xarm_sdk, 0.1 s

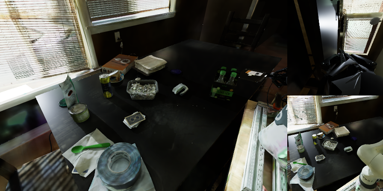R 57 -586 83, 95 -27 -14, 14 -2 99, 3. Camera 205 496 530, 49 -63 -60, -80 -60 -3
arm.set_servo_cartesian([56.6, -585.9, 83.5, 98.2, 0.9, 74.2])
arm.set_gripper_position(30)

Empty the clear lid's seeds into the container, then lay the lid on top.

arm.set_servo_cartesian([89.0, -609.9, 87.1, 98.2, 0.9, 82.2])
arm.set_gripper_position(0)
